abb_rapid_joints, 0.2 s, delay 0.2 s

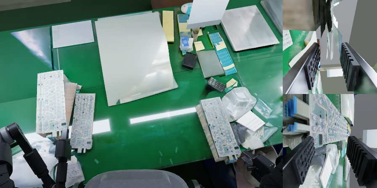R joints -33 48 -87 -101 -72 95 71, 257 -560 147, 77 47 -42, 44 7 89, 39. L joints -133 -64 -110 -97 47 134 121, 390 358 220, 100 -1 7, -7 -1 100, 25. Camera -20 -5 1454, 44 -2 -90, -3 -100 1
T_ROB_R: MoveAbsJ [-33.4,47.6,-87.2,-101.2,-71.6,95.1,71.0], vmax, fine, tool0;
T_ROB_R: g_MoveTo 39.3;
T_ROB_L: MoveAbsJ [-133.2,-64.2,-110.1,-97.1,47.0,134.1,121.2], vmax, fine, tool0;
T_ROB_L: g_MoveTo 25.5;

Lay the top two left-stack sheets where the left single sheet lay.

T_ROB_R: g_MoveTo 40.3;
T_ROB_L: MoveAbsJ [-134.2,-64.0,-110.7,-96.6,46.6,132.7,120.9], vmax, fine, tool0;
T_ROB_L: g_MoveTo 0.0;
